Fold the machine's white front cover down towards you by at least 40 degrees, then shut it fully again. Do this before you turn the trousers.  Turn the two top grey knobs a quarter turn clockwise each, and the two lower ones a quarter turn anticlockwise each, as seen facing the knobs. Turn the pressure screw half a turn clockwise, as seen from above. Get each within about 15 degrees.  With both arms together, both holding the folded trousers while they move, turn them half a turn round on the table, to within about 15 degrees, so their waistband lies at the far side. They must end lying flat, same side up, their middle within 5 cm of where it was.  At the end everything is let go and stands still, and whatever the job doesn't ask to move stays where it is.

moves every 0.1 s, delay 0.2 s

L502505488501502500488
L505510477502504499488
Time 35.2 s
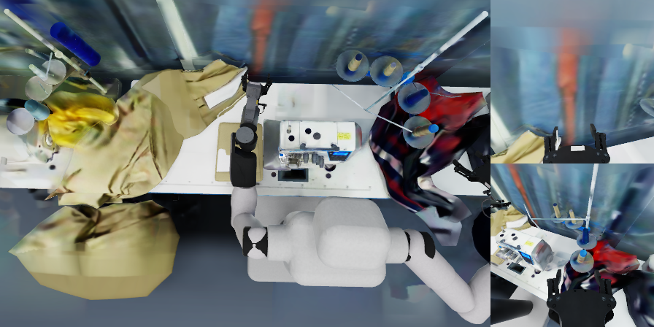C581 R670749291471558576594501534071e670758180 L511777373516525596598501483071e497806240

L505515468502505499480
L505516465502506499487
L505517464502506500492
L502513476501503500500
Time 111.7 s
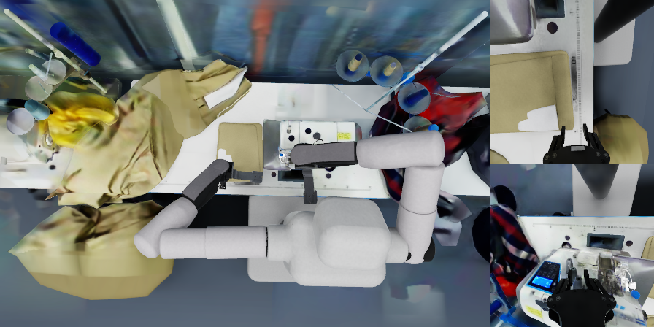C581 R566807292532595504405532505024e608696284 L475844283494600499495498400039e435737228

R500500503
R500500502
R500500502
R500500503e497497498
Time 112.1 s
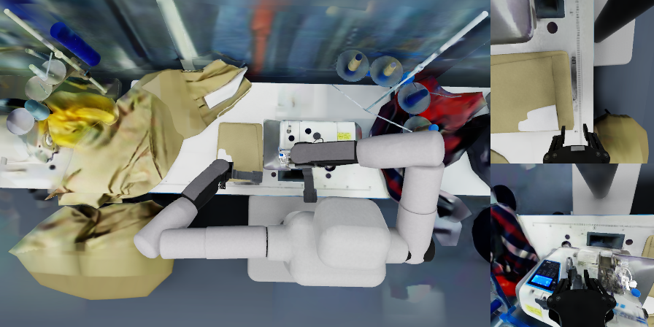C581 R566807293532595504405532505024e608696284 L475844283494600499495498400039e435737228

R501500503e497497497
R500500504
R500500503
R500500502
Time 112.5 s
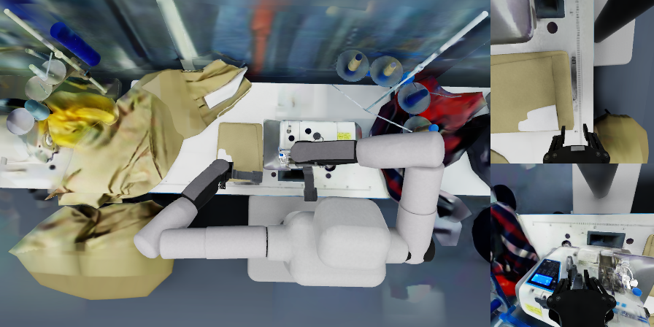C581 R566807294532595504405532505024e608696284 L475844283494600499495498400039e435737228

R500500501499500500495
R500500501500500500495
R500500500500500500492
R500500500500500500492
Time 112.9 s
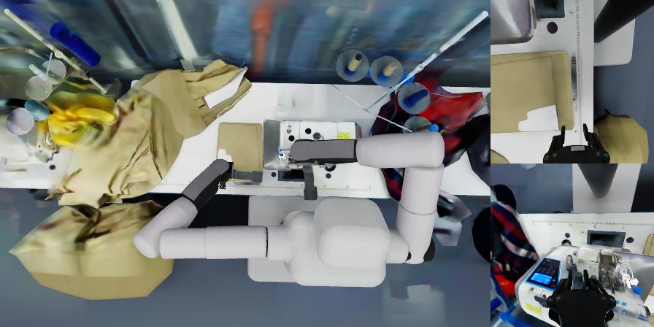C581 R566807295532595504405531505020e608696284 L475844283494600499495498400039e435737228

R501500500500500500492
R501500500500500500495
R501500500500500500495
R501500500500500500506
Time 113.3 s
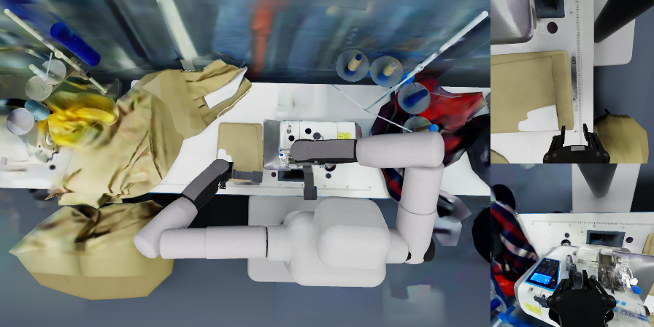C581 R566808295531595504405531505019e608696284 L475844283494600499495498400039e435737228

hold
hold
hold
R500499500500500501500
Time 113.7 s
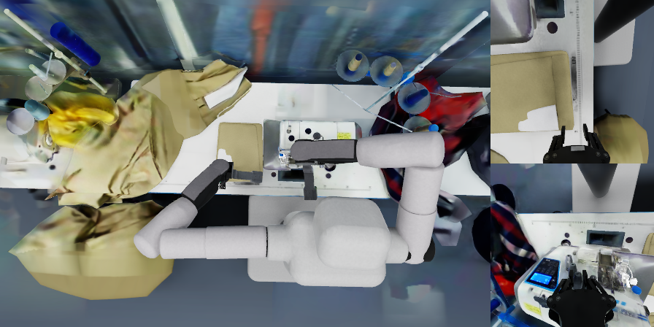C581 R566808295531595504405531505019e608696284 L475844283494600499495498400039e435737228

R500499501500500502500
R500498502500500504500
R500498503500500506500
R500498503500501508500
R501498503500501509500
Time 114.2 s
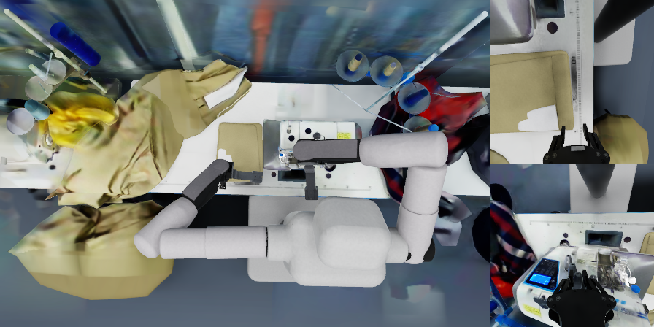C581 R566808295526596504404526505019e612695284 L475844283494600499495498400039e435737228

R501498502501501510500
R501498502501501511500
R501498502501501512500
R501498502501501512500
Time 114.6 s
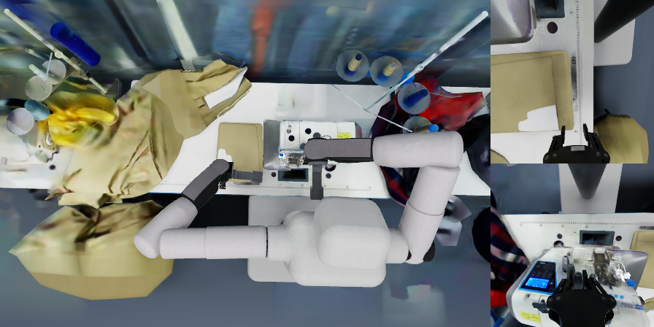C581 R565808295513599504401513505019e621695283 L475844283494600499495498400039e435737228

R501498502501501511500
R501498503501501511500
R501499503501501512500
R501499502501501512500
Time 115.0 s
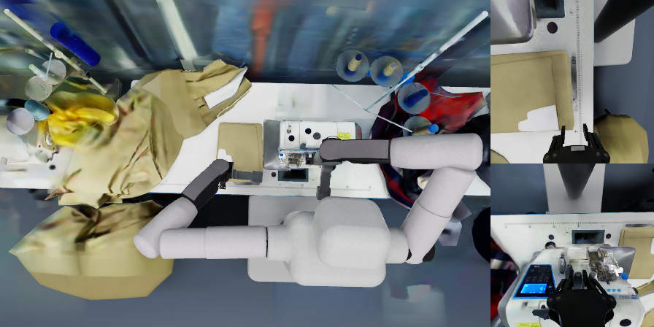C581 R565807295497600505400497506019e632695282 L475844283494600499495498400039e435737228

R501499502501501512500
R501499503501501511500
R501499503502501511500
R501499503502501512500e534518493
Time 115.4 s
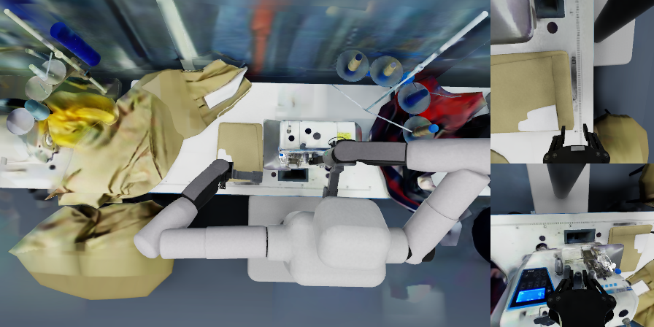C581 R565807295481598506402480505019e644698279 L475844283494600499495498400039e435737228

R501499502501502512500e536522492
R501500502501503512500
R501500503501503512500
R501500503501503512500
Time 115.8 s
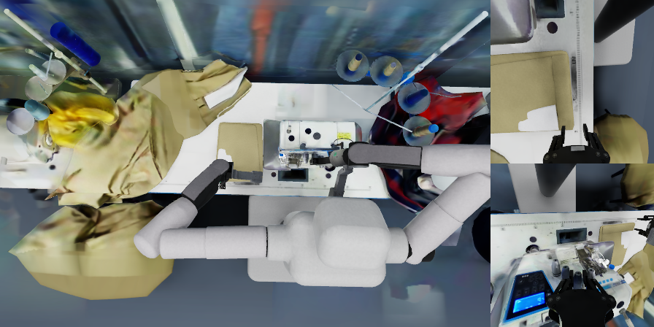C581 R565807295465593508407465505018e656704276 L475844283494600499495498400039e435737228

R501500503501502512500e530525487
R501500503501502512500e530529486
R501500503501503512500
R501500503501504512500
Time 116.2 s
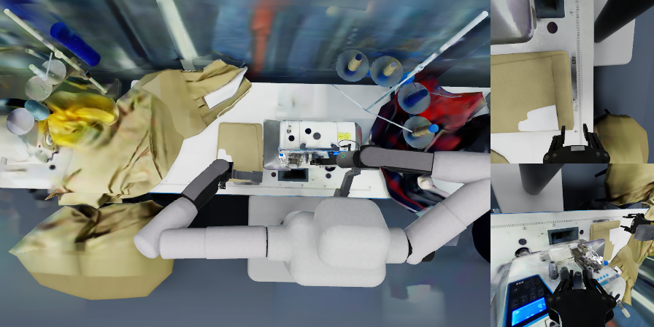C581 R565807295450586510414450505018e666711271 L475844283494600499495498400039e435737228

R501500503501503512500
R501500503501503512500e522529481
R501500503501503512500e521531480
R501500503500504512500
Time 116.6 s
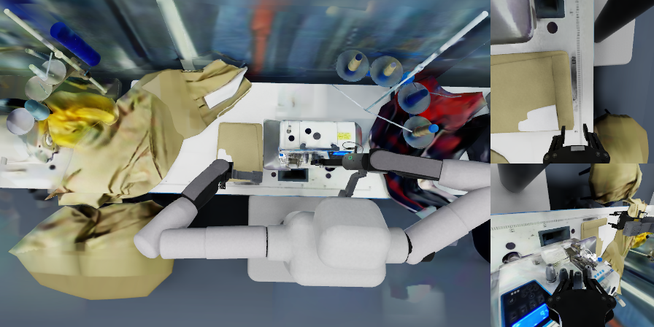C581 R565807295438577513423437506018e674720264 L475844283494600499495498400039e435737228

R501500503501504512500
R501501503502504512500
R501501503502504512500e512522481
R501501503501504511500e510522481
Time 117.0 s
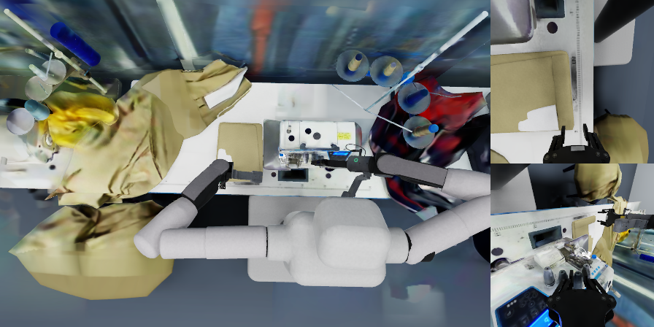C581 R565807295426565516435425506018e681729257 L475844283494600499495498400039e435737228

R501501503501505512500
R501501503502505512500
R501501503502505511500
R501501503501505511500
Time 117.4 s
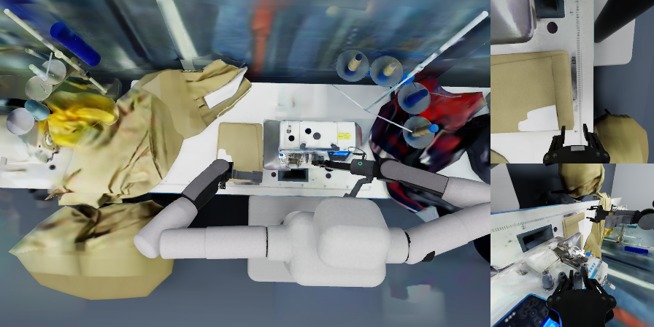C581 R564807295418552522448415507018e684735251 L475844283494600499495498400039e435737228

R501500503501505510500
R501500503501505509500e502513492
R501500502501504508500e502512493
R500500501501504507500
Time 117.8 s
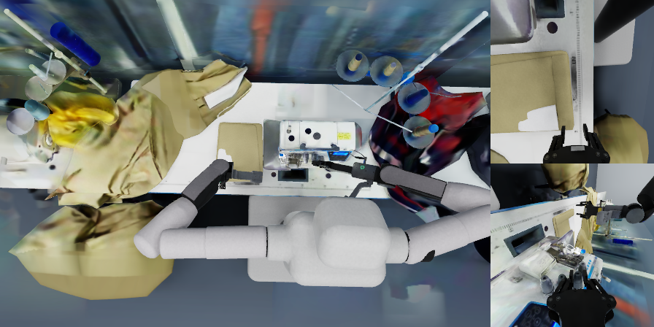C581 R564807295413540527460409508019e685738249 L475844283494600499495498400039e435737228

R500499501501503505500
R500499500501502504500
hold
hold
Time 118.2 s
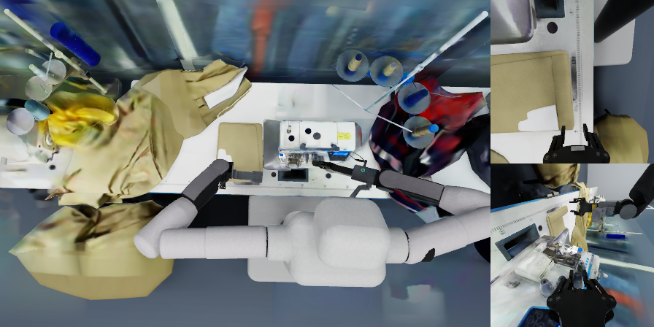C581 R564807295411534531467406508018e685741247 L475844283494600499495498400039e435737228

hold
hold
R500499501500500501514
hold
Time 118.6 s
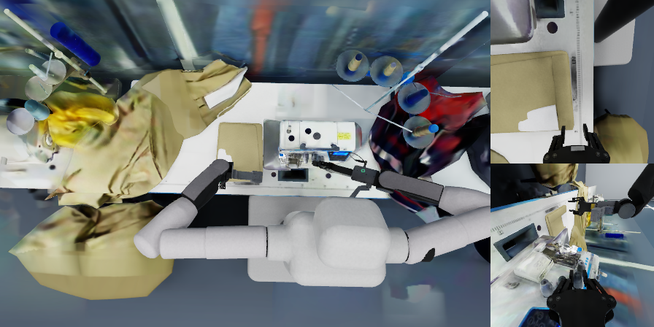C581 R564807295411533531468406508018e685741247 L475844283494600499495498400039e435737228

hold
R500500500500500500492
R500501500500500499491
R500500500500500500494
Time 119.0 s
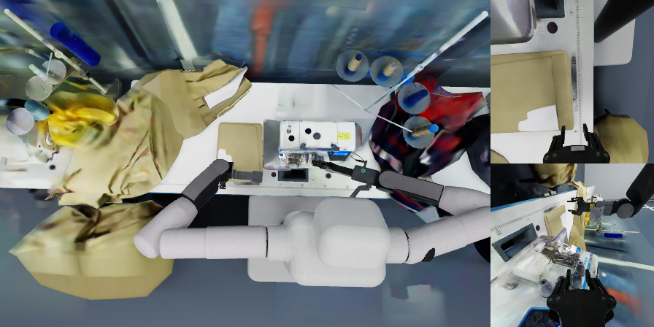C581 R564806295411532531469405508028e685741247 L475844283494600499495498400039e435737228

hold
hold
hold
R499500497
